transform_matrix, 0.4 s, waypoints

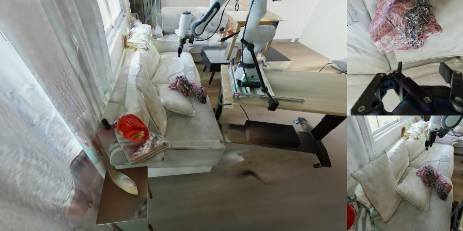R 566 -149 468, 13 -4 -99, 4 100 -4, 70. Camera 385 1268 1098, 12 -70 -71, -99 -17 0
matrix: -0.991 0.044 0.126 0.566 0.039 0.998 -0.043 -0.149 -0.128 -0.037 -0.991 0.468; gripper: 0.070

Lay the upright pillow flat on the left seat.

matrix: -0.869 -0.475 0.138 0.619 -0.482 0.876 -0.020 -0.035 -0.112 -0.084 -0.990 0.514; gripper: 0.071
